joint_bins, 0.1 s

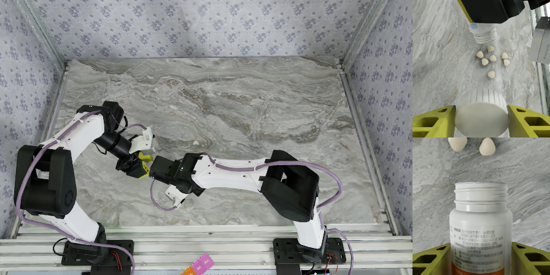R joints 68 112 79 -50 30 -71, 223 22 72, 51 -8 -86, 60 75 28, 42. L joints -9 94 62 -67 41 81, 229 164 108, -21 -62 -75, -96 1 27, 39. Camera -164 -15 963, 50 0 -87, -1 -100 -1

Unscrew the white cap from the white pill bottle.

118 117 117 141 108 120 0 128 128 128 128 128 128 0
